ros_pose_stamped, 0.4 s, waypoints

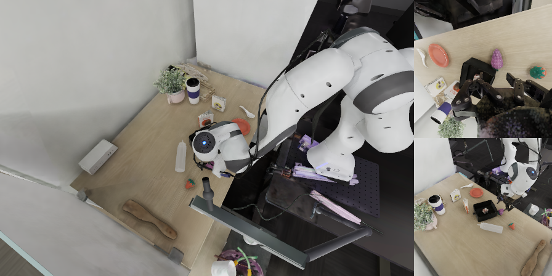R 520 274 104, 8 -30 -95, 16 94 -29, 70. Camera 360 616 887, 24 -48 -85, -89 -45 0
pose: {position: {x: 0.5197, y: 0.2743, z: 0.1035}, orientation: {x: 0.075, y: 0.985, z: -0.149, w: 0.053}}
gripper: {position: 0.0701}

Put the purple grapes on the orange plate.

pose: {position: {x: 0.5075, y: 0.3008, z: 0.0825}, orientation: {x: 0.171, y: 0.967, z: -0.185, w: 0.034}}
gripper: {position: 0.0709}
